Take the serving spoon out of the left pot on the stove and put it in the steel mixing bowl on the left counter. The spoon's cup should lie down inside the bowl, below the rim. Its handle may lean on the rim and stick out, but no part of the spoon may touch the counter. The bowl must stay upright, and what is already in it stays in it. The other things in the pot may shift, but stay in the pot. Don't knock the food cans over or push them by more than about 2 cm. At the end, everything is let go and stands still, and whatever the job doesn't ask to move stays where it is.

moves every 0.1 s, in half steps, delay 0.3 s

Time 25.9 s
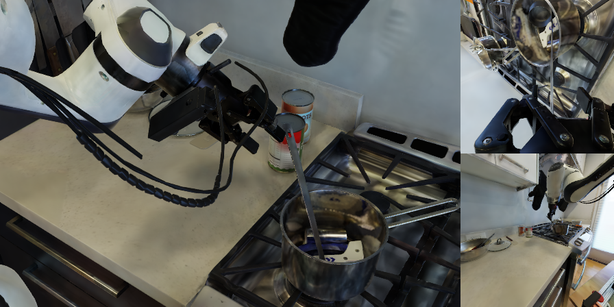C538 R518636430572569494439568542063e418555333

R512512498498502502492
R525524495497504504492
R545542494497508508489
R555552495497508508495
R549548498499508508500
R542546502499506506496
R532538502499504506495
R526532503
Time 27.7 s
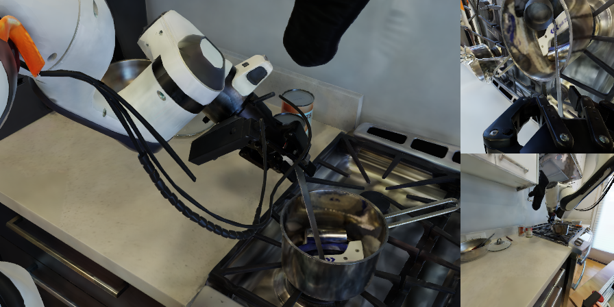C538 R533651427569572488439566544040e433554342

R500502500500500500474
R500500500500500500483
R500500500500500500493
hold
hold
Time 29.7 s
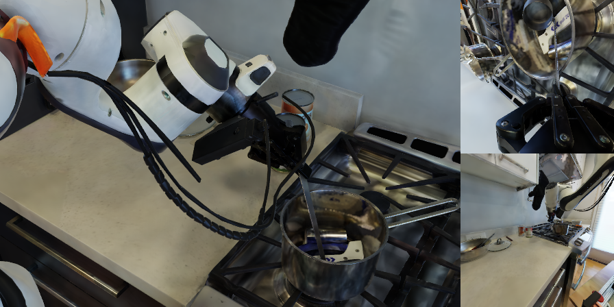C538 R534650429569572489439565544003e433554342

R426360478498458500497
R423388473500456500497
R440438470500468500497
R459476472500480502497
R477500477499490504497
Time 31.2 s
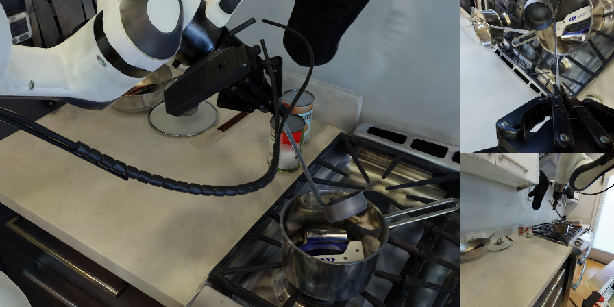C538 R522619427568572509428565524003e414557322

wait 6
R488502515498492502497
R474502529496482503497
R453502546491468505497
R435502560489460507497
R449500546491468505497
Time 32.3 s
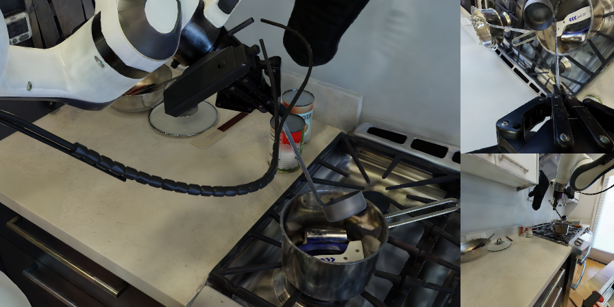C538 R521619428568572510428565522003e413557321

R447502549491466505497
R444504555489462505497
R453504548491468505497
R446506553489466505497
R442506559490462503497
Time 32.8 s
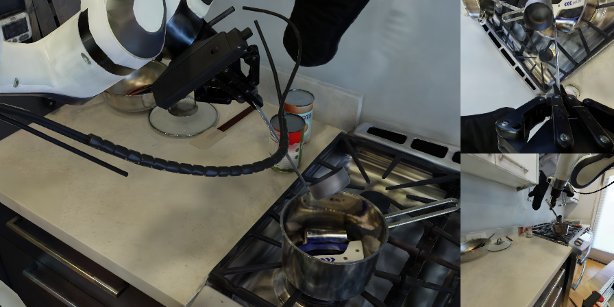C538 R511619436563575520423564502003e416557319

R451502552492468503497
R446504557490464503497
R441504563488462502497
R450504556490468503497
R445506561490466503497
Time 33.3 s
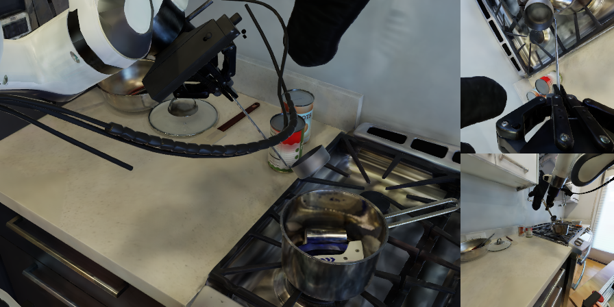C538 R502621444557577528424563483003e419556317

R441508567488462502497
R450506558490466501497
R445508563488464500497
R441510567488462500497
R448508560490468501497
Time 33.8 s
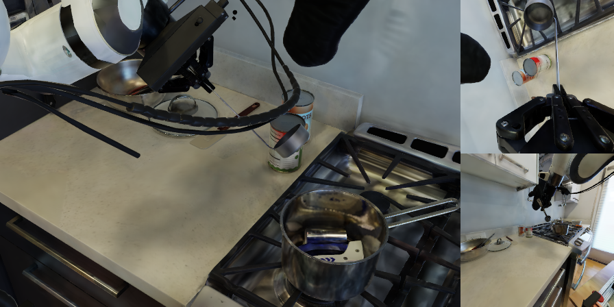C538 R492622453550579535430561462003e423555319

R443510565490464499497
R438512568488462498497
R448510560490466499497
R443514565490464499497
R438514568488462496497
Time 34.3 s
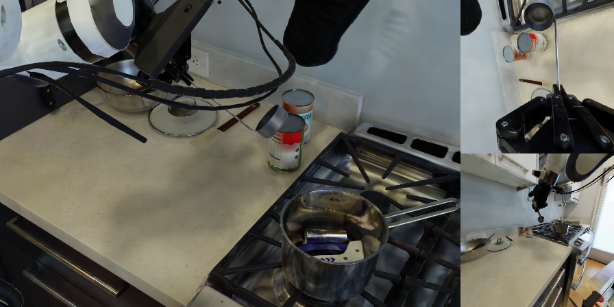C538 R480625464542582540443558441003e428554323

R445512561490468497497
R439514564490464497497
R434516570491462495497
R443514561490466497497
R439518566491464495497
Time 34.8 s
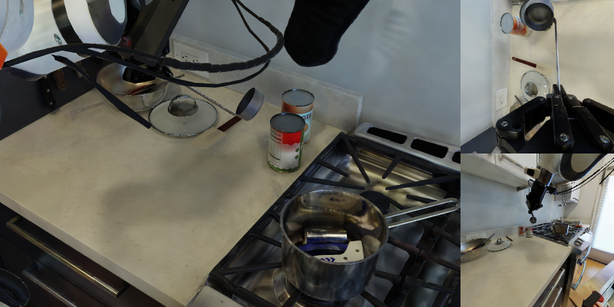C538 R471627472535583543459555427003e432553329

R434520570491462495497
R441516563493466495497
R435520566493464495497
R430522569491462493497
R435518562493468493497
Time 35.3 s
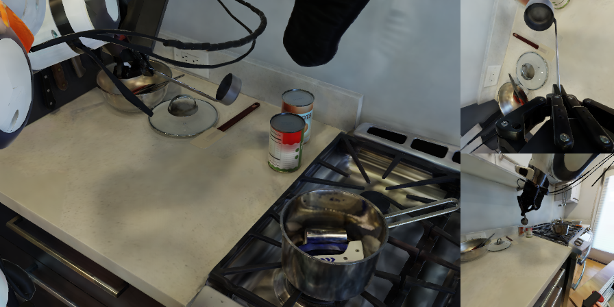C538 R460631482527585546481551416003e436553337

R430520567493464493497
R430522571493462491497
R439520562495466491497
R437524566495464491497
R432526570495460489497
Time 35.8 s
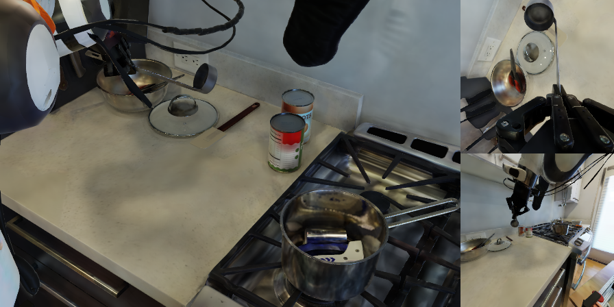C538 R450635492521586547503548412003e438555346

R441520563497466490497
R437524566498464488497
R432528570498462488497
R441522563499466490497
R437526566500464488497
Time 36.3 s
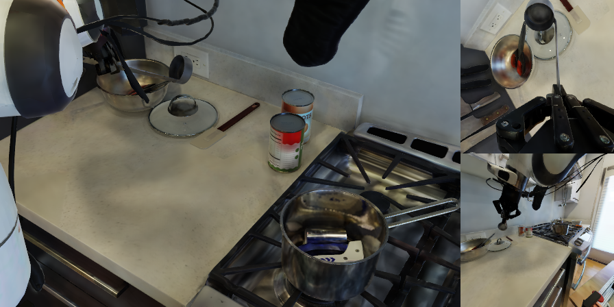C538 R439640501514586548526544414003e440557355

R434530570500460486497
R442524559500466488497
R440526558501468490497
R446524555501468490497
R448522554503470490497
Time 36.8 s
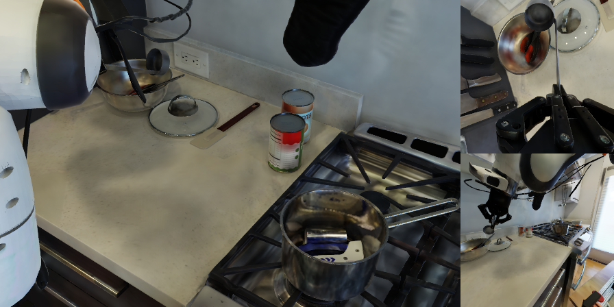C538 R430645510509586550548540422003e442561365

R455520546503476492497
R460516541503480494497
R463514535501482494497
R465510532503484494497
R468508528503486496497
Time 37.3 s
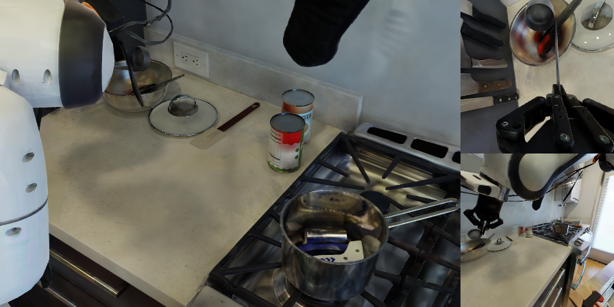C538 R423650516505585552563537432003e443565372

R470506526503488496497
R470506524503488496497
R470506524503488496497
R473506521502490498497
R478504517502494498497
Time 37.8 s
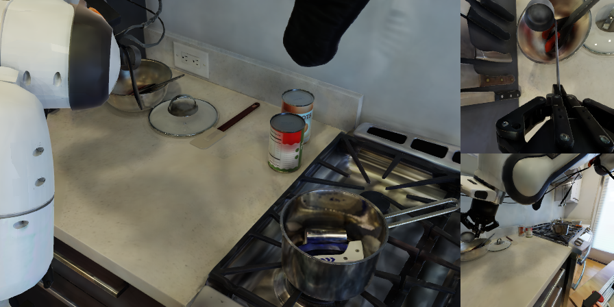C538 R419653520502585552571536439003e443568376

R480500513
R482498512
R483496510
R483498510
R485498508
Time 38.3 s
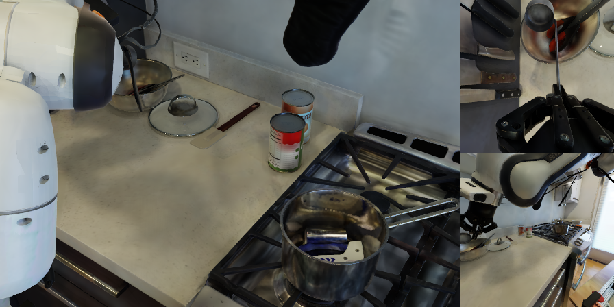C538 R418654522501585553574535442003e444569378

R491500507
R496502503
hold
hold
hold
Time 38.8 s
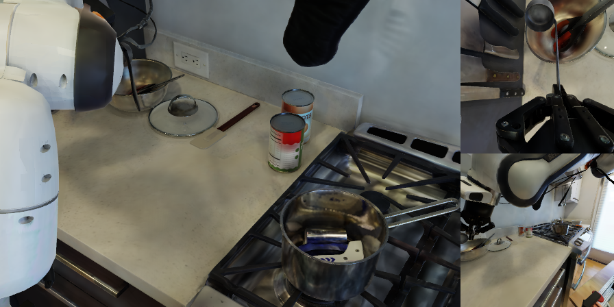C538 R416654523501584554575535444003e444570379

R503498496
R503498496
R503500496
R503500496
R503500496
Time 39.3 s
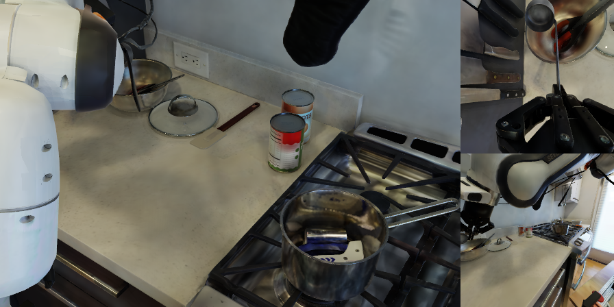C538 R415654524501584554574536443003e444570380

R503500496
R505514505494500503497
R510528513487498506497
R509542519487498508497
R507548525489496509497
R503548525491494509497
R499542522493494509497
R496528518493494507497
R496522512495496505497
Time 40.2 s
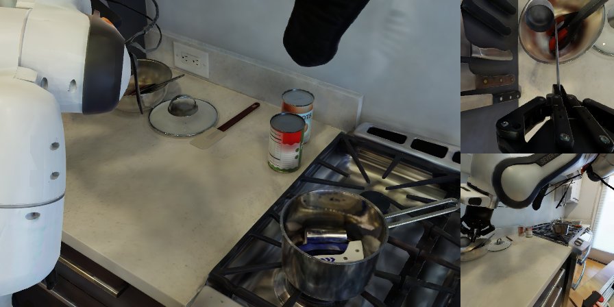C538 R418659525500587549573534440003e445573382

R495518507497496504497
R495518505497496504497
R495520505497496504497
R495522505497496504497
R495518505499496504497
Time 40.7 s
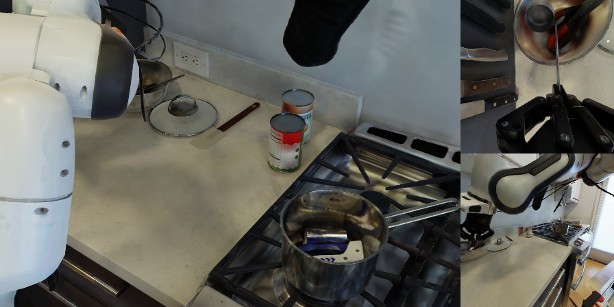C538 R418664527498588547572533439003e446576386

R495512507
R495506507
R495502507
R495502507
R495502507
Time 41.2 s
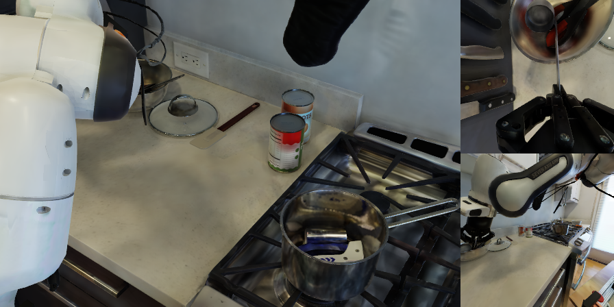C538 R418667526498589545572533439003e447577387

R495502507
R495502505
R497500506
hold
hold
hold
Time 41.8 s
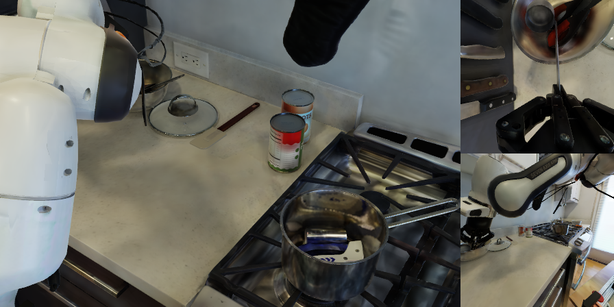C538 R418667527496589546573534440003e447578388

hold
hold
R500502498500500500540
R500502498500500500540
R500504498498500500540
R503506496498500500534
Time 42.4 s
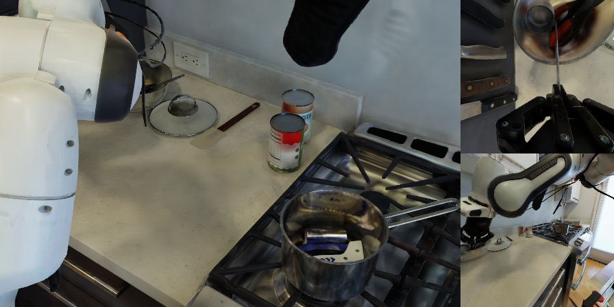C538 R417667528496589546573534441005e447578388

R503494492498500500540
R502482486498500500532
R503454476498500500523
R502430468498500498514
R505402460496500497505
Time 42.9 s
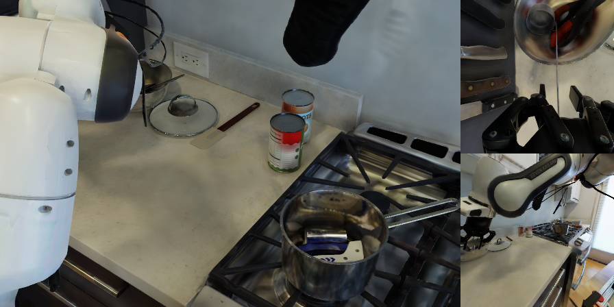C538 R417667528496588546573535441043e447578388

R508386453495500495500
R508390453493502495500
R510400457493502495500
R507440465493502495500
R506474471493500495500
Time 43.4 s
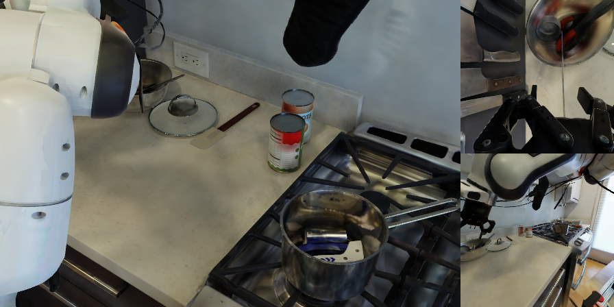C538 R417652527493587549572538442066e447574383

R507498477492500497500
R507508479492500497500
R507510481492502497500
R505510480492502497500
R502506482494502497500
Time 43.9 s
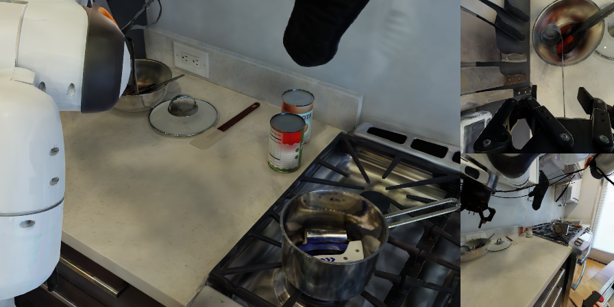C538 R417641525494587549573537442066e446569378

R502502486
R503498490
R505498493
R505496495
R503498494
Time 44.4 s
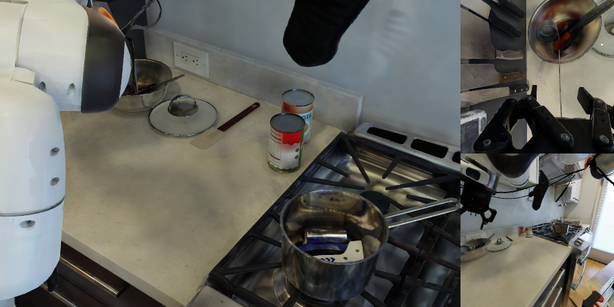C538 R417643523495589546573535441066e446569378

hold
hold
hold
hold
hold
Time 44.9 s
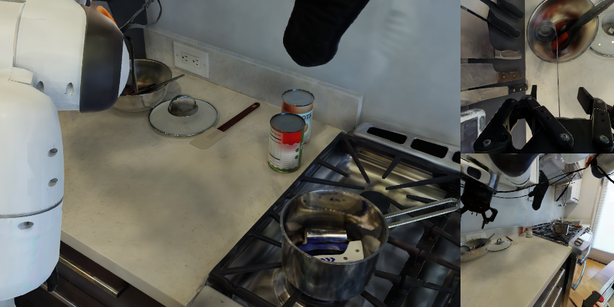C538 R418642522496589546573534441066e446569377

hold
hold
hold
hold
hold
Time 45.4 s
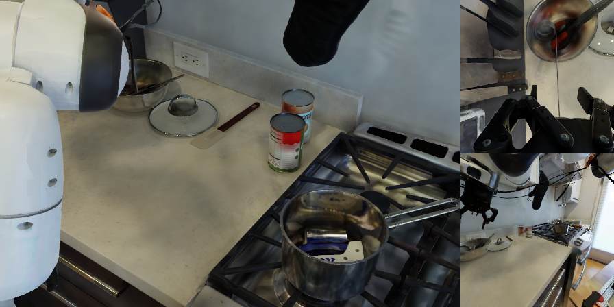C538 R418642522496589546573534440066e445569377

hold
hold
hold
hold
hold
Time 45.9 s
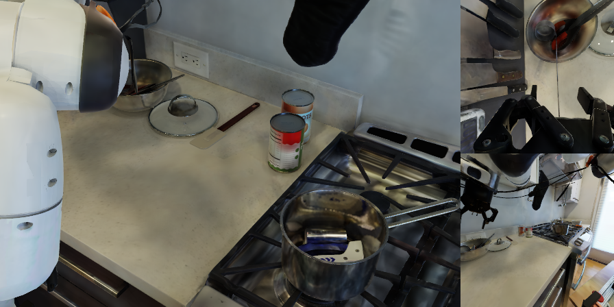C538 R418642522496589546573534440066e445569377

hold
hold
hold
hold
hold
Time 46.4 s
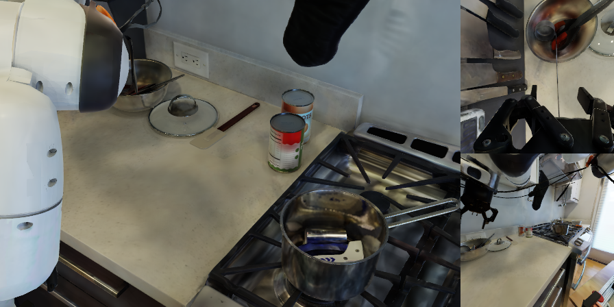C538 R418642522496589546573534440066e445569377

done
